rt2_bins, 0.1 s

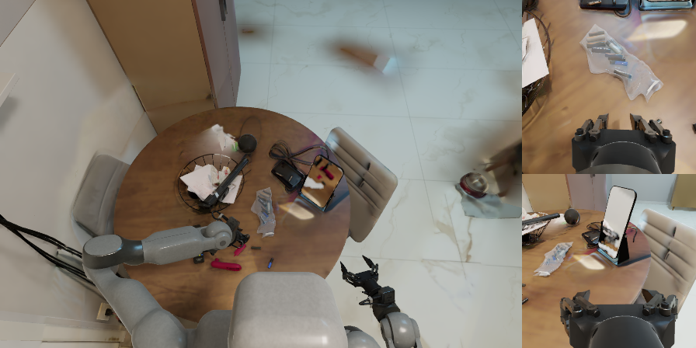R 298 -330 179, 80 21 -56, 25 -97 0, 89. L 440 87 67, 37 -26 -89, -61 -79 -2, 39. Camera 19 -13 1325, 50 2 -87, 0 -100 -2

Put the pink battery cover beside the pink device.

0 128 128 128 128 128 128 0 121 131 126 129 129 126 148
